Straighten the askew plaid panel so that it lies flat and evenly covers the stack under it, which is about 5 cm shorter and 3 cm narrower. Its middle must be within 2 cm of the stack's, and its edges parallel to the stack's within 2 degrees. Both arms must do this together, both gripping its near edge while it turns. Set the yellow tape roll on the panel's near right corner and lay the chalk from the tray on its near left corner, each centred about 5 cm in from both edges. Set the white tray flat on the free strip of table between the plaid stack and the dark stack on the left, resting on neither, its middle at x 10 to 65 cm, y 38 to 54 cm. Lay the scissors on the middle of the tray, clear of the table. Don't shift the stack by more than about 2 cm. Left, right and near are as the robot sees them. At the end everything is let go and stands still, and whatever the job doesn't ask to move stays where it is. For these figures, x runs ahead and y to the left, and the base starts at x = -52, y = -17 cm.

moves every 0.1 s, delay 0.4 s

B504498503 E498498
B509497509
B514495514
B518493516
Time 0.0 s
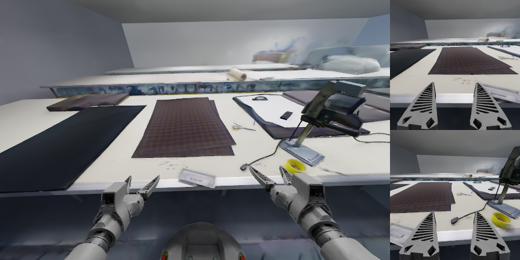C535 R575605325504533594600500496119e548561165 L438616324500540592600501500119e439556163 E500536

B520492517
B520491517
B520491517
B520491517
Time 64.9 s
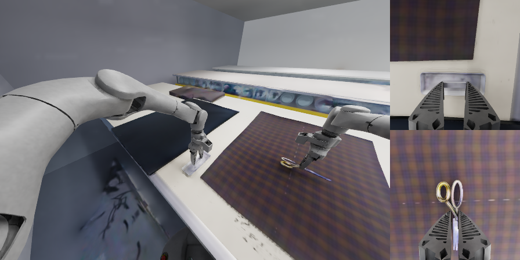C534 R653641357500600498571502571019e626547280 L501648372498600499433498426067e455511320 E500536

R477500506e500493503 L510499489
R476500506501497500490e500492503 L510499489
R471494513502497500490 L514499486
R463497511501496500490 L516500483
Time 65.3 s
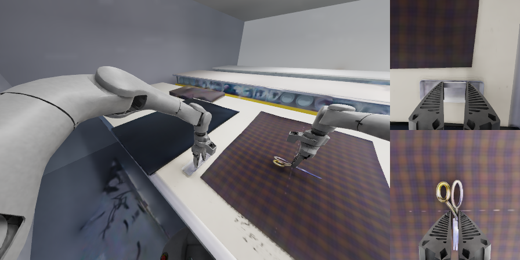C534 R644641359500600498569502572019e625547281 L504648368498600499433498426067e456510320 E500536

R477500506 L510500489
R476500505500497500490 L510499489
R470500507500496500490 L514499486
R462500508500494500490 L516500483
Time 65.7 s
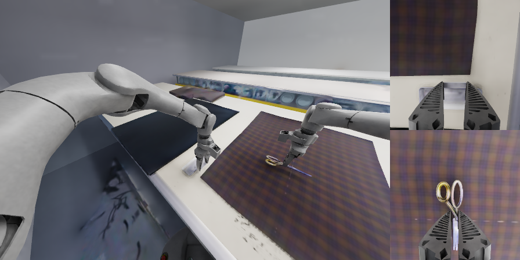C534 R633641362500600498566501575019e625545282 L509648362498600499433498426067e457508319 E500536

R477500506500496500490e496493508 L510500489
R477500505500496500490e496492508 L509500490
R470494512502494500490 L511501488
R461497510501492501490 L513502486
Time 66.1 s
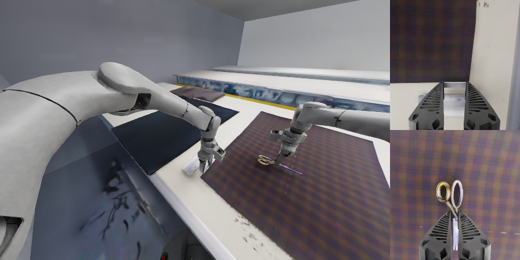C534 R622642364500600498562501579019e623545285 L513648357498600499433498426067e459508319 E500536

R476500504500495500490 L508502491
R476500504500496500490 L504505494
R470500506500494500490 L503507496
R465500506500493500490 L503508495
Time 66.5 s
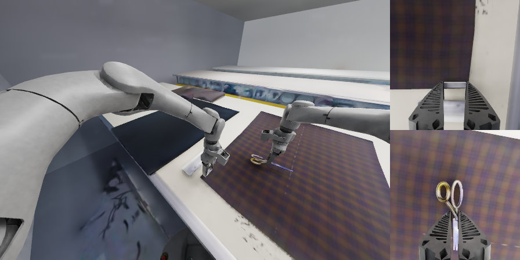C534 R611642367500600498555501583019e621543288 L517648353498600500433498426067e461508319 E500536

R476500505500495500490 L502506497
R481500504500496500490e494493509 L501506499
R482500504500497500490e494492509 L500507500
R481496508501496500490 L500506500
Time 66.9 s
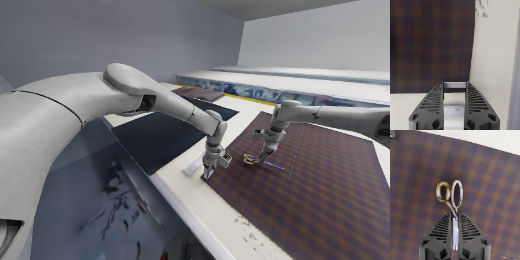C534 R600642368500600498549502587019e619543292 L519650351498600500433498426067e462508319 E500536

R485498506501497500490 L501505500
R489500503 L501504500
R491500502500498500490 L500504500
R491500502 L500503501
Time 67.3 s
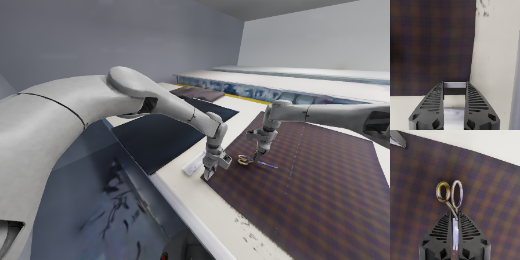C534 R592642370501600498544502590019e616542296 L519652350498600499433498426067e463510319 E500536

R493500502 L500503501
R494500501500499500490e499493503 L501503501
R494500501e499493503 L501502501
R494496505501498501490 L500502501
